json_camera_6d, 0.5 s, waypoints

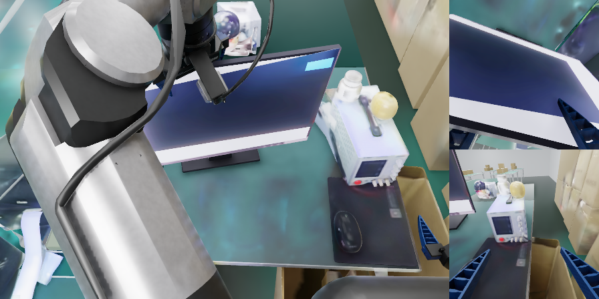R 466 148 753, -7 -62 78, 100 -7 4, 101. L -67 -145 739, 0 37 93, -85 49 -19, 101. Camera 864, -4 -60 -80
{"right": {"position": [0.466, 0.148, 0.753], "rotation": [-0.030, -0.781, -0.624, 0.997, -0.068, 0.037], "gripper": 0.101}, "left": {"position": [-0.067, -0.145, 0.739], "rotation": [0.523, 0.793, -0.313, -0.852, 0.488, -0.189], "gripper": 0.101}}

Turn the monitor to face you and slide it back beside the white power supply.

{"right": {"position": [0.466, 0.148, 0.753], "rotation": [-0.030, -0.781, -0.624, 0.997, -0.068, 0.037], "gripper": 0.101}, "left": {"position": [-0.060, -0.154, 0.745], "rotation": [0.454, 0.839, -0.299, -0.891, 0.428, -0.150], "gripper": 0.101}}
